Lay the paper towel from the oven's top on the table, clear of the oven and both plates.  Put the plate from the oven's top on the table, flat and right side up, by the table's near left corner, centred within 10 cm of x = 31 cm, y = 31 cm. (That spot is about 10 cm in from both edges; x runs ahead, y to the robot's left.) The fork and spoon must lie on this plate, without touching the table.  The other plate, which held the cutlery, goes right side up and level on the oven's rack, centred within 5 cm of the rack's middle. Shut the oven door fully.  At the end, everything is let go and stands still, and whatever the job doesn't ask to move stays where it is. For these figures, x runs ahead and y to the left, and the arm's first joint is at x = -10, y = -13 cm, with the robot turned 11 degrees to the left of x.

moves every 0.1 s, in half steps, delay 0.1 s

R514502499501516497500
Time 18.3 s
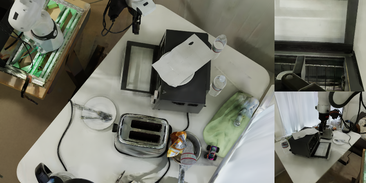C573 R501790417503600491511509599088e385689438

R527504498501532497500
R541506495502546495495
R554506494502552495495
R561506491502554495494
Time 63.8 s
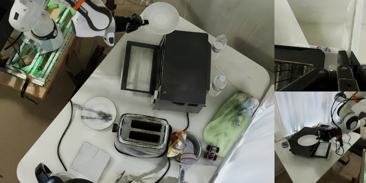C573 R512800430589536528535407508005e384689436

R457522577493492503495
R461534577493492503495
R471534565493494503495
R483548560493494505495
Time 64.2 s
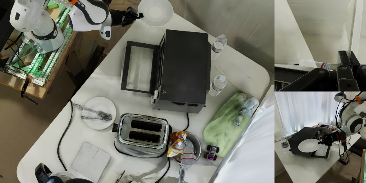C573 R506803441587538532536407511005e381689438

R495560558493492505495
R502564551493494505495
R514580546494492507495
R523590543494492507495
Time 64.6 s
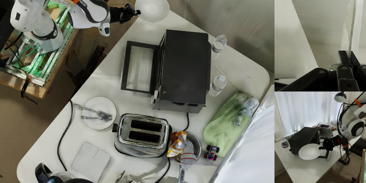C573 R503810448585540535538408514005e385689438

R533598541492492507495
R541606540493494509495
R545612538493494509495
R547614538493494509495
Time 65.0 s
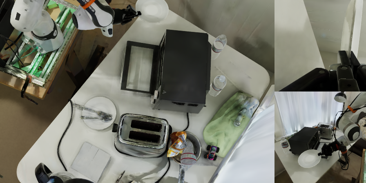C573 R505821454582543538540410517005e398690435

R541592529494496507495
R539594528494496507495
R538596531492494507495
R536598531492494507495
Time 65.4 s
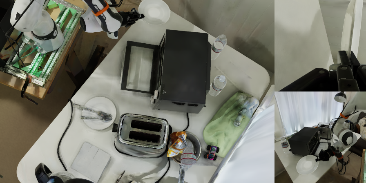C573 R509833457579546540542411519005e414695432

R532582526493496505495
R526580522493498505495
R518574514494500502495
R515568511494500502495
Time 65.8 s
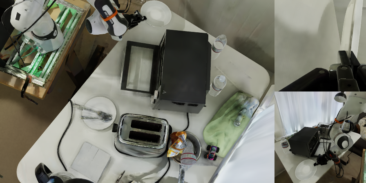C573 R512843460577549542544413521005e426701430

R512562508494500500495
R511548502494500500495
R511542500494502500495
R509538501494502500495
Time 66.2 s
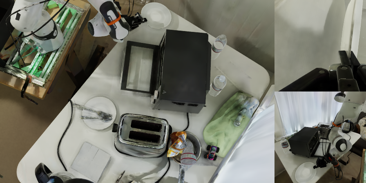C573 R512849461576549543544413521005e432705428

R507536502494502500495
R507538502494500500495
R505538502494500500495
R505538502494500500495
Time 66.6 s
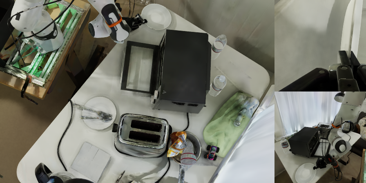C573 R513852461576549543544413521005e434707427

R505532502494500500495
R505528502492500501495
R505522502491500499495
R505518502493500498495
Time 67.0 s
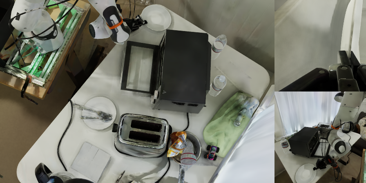C573 R513854461576549543544413521005e436709427

R503516501494502500495
R503516501494502500495
R503516501494500500495
R501512502
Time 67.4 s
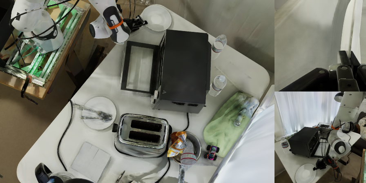C573 R513855461577549541544413522005e437709427

R502508499
R499506498
R497506497
R497506497
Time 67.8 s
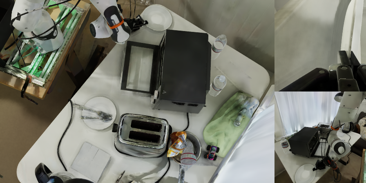C573 R514856462577549541544413523005e438710428

R495506498
R495504498
R495504498
R497504497
R497504497
R497504497
R497504497
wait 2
R497502499501500502514
R497504499
R498504501501500502513
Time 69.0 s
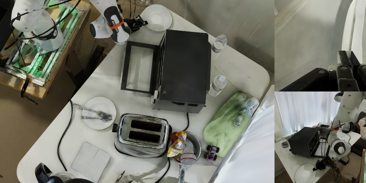C573 R513857461576551541545414524010e438710428

R506496504
R495492498
R484490491
R473482485
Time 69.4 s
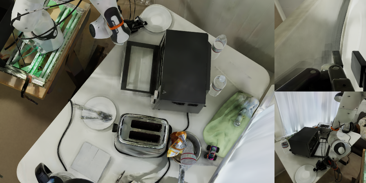C573 R512858461575552540546415524018e439710428

R463474482
R462436485502498493500
R462402485503498492500
R463368476500494494500
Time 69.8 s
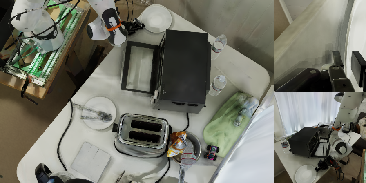C573 R508858458575553539548415524018e436708428

R461348466497492499500
R454348436493488505500
R447358413488484509500
R446380405485484510500
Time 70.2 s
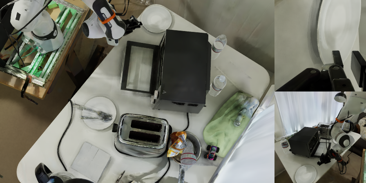C573 R504844451572557540548418530018e421698429

R447402407485486512500
R448420421487486511500
R447434428490486513500
R445444431490486513500
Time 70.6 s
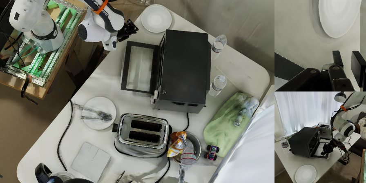C573 R499832436564566539551425542018e403691431

R445452431490486513500
R445460429490486513500
R443466430488486513500
R441472431489486515500
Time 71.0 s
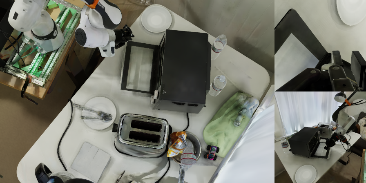C573 R493826422557573538552432552018e393689432

R439478431489486515500
R439482431489486515500
R438486434491486514500
R437490437491486516500
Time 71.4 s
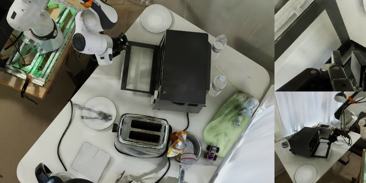C573 R487824408549581533553442562018e388689432

R438490438493484516500
R439490438494484517500
R456490463499488513500
R459490460499490513500
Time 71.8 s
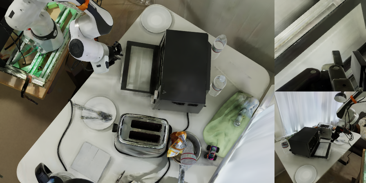C573 R479824395541586529552451570018e386689432

R455492455497488514500
R448492443494486517500
R444494434492486518500
R443498430493484520500
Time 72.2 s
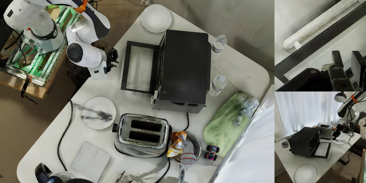C573 R474823385535590525551459576018e386689431

R442502433493484520500
R441508431493486522505
R441512431493486522505
R439516431494486524500
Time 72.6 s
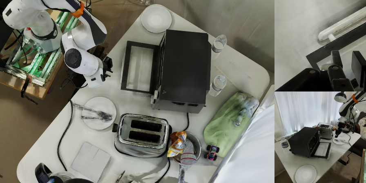C573 R467822372528594519548470583021e387689430

R439518431494486524512
R437522430492484523512
R437524430492484523509
R435526431492484523512
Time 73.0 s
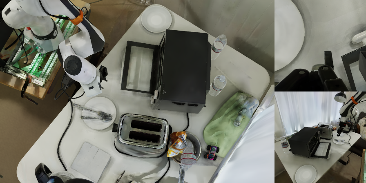C573 R459824360519597513544480587035e390690426

R435528426489484521512
R438528429490484519511
R450524449493486516500
R456522457495488515512
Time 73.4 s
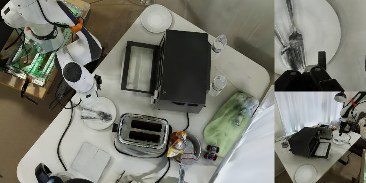C573 R452827349510599507540490591047e392690422

R460520464495488515512
R462518468494490513511
R466516473496492512500
R468514478498492511500
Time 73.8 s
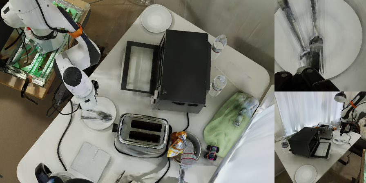C573 R448829342506600503537495593060e394691418

R469512482499492509500
R473510485499494509500
R473510485499494509500
R473510487499494509500
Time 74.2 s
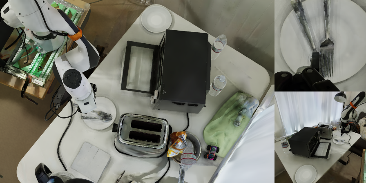C573 R446830339504600501535498594060e395692417

R474510489499494509500
R476508494501496508500
R480506497501496508500
R481506501502496506500
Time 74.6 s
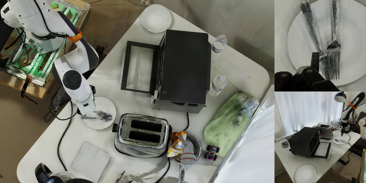C573 R444831337503600499534500594060e396692416

R482504503502496506500
R482504505502498506500
R482504505502498506500
R485504506502498506500
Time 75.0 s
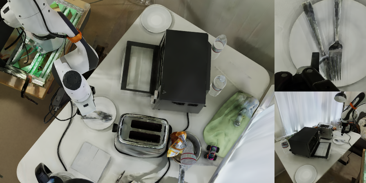C573 R444831336502600499533501594060e396692415

R488504509
R493502509
R497500510
R500498506
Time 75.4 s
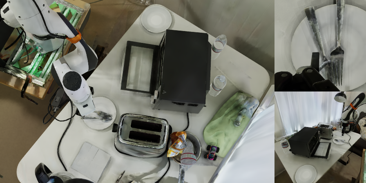C573 R442832336500600499532501595060e396692415

R502498506
R501498504
R503496503
R501496502
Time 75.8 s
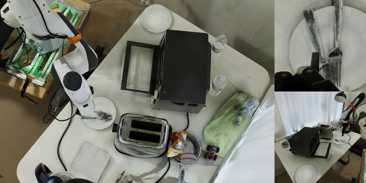C573 R442832337500600500532500595060e396692415

hold
hold
hold
hold
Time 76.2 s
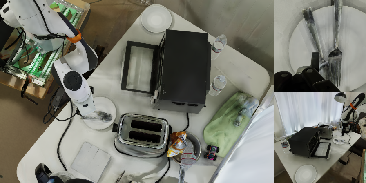C573 R442832337500600500533500595060e396692415

hold
hold
hold
hold
hold
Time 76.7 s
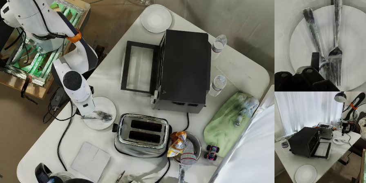C573 R442832337500600500533500595060e396692415

hold
R501532502500500500490
R501562502500500500490
R501588502500500500492
R505606496499500498489
R508610493499500498489
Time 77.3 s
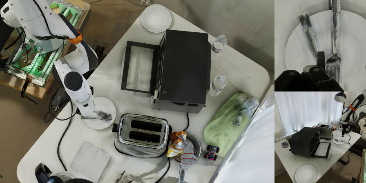C573 R441837339499600500532500595048e398693413

R509600490499500498492
R508586488
R507570484499498496487
R508556482499498496487
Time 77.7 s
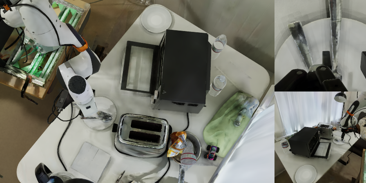C573 R441850340498600501534500594037e405697405

R509546479499498496489
R508540477
R509536479
R509536479
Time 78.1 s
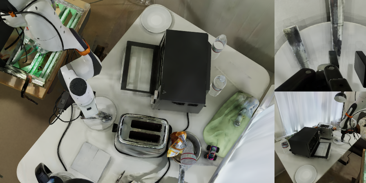C573 R441855340498600501534499594025e408700402

R509536479
R507536480
R507530480
R507524480
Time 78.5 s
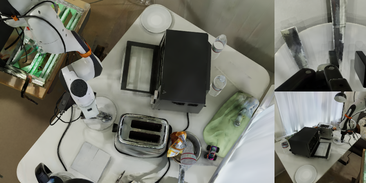C573 R441858340498600502534499594025e409701400

R507518480
R507514480496498495500
R504514483
R503510490
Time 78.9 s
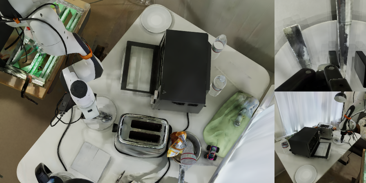C573 R442859339499600501533500594025e410702398

R500506496
hold
hold
R501496502
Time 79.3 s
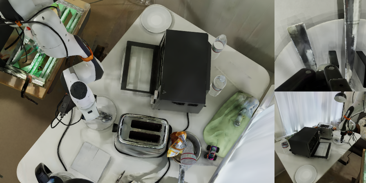C573 R442861337500600500533500594025e411704397

R501496502
R499496503
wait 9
R497500503
R497500503
hold
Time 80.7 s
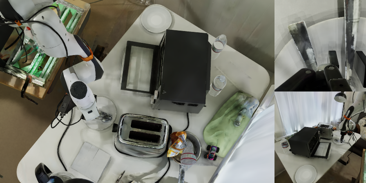C573 R442860337500600500533500594025e411703397

hold
hold
hold
R500500500501500502474
R500500500501500502474
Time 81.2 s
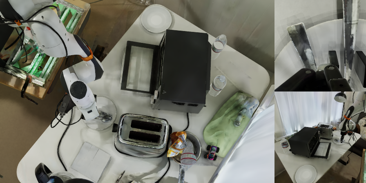C573 R442860338500600500533500594024e411703397

R500500500501500502477
R500500500501500502487
R500500500501500502491
R500500500501500502491
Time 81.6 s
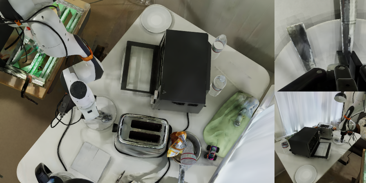C573 R442860338500600500533500594008e411703397

R500500500501500502491
hold
hold
hold
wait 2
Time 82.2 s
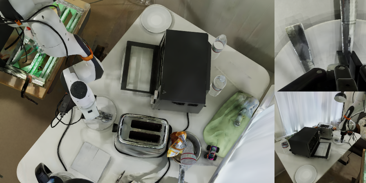C573 R442860338500600500533500594008e411703397

hold
hold
hold
hold
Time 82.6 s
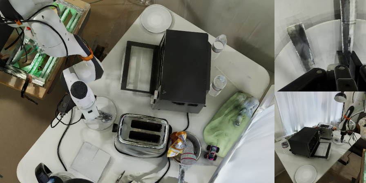C573 R442860338499600500533500594008e411703398

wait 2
R502474499
R503444501
R508416516499496498491
R513398534499494498491
